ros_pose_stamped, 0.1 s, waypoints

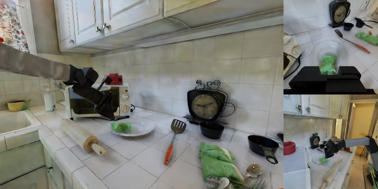R 513 -112 80, 48 -65 -59, -80 -60 1, 16. Camera 7 -393 280, 95 26 -17, 27 -96 -1
pose: {position: {x: 0.5133, y: -0.1123, z: 0.0802}, orientation: {x: 0.797, y: -0.399, z: 0.403, w: 0.207}}
gripper: {position: 0.0159}

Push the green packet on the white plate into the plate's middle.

pose: {position: {x: 0.5220, y: -0.1140, z: 0.0612}, orientation: {x: 0.803, y: -0.390, z: 0.404, w: 0.203}}
gripper: {position: 0.0162}
